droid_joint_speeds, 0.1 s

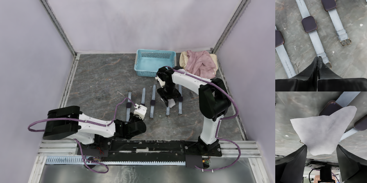R joints 33 113 82 -64 2 5, 264 -138 59, -6 -7 -100, 47 -88 3, 58. L joints -79 79 24 7 -47 -35, 156 55 48, 79 -32 -52, -41 -91 -5, 2. Camera -128 25 869, 50 6 -87, 6 -100 -3

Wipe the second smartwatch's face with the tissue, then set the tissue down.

[-0.46, -0.21, -0.28, 0.16, -0.02, -0.01, 0.40, 0.53, 0.18, 0.51, -0.71, 0.71, -0.17, 0.98]
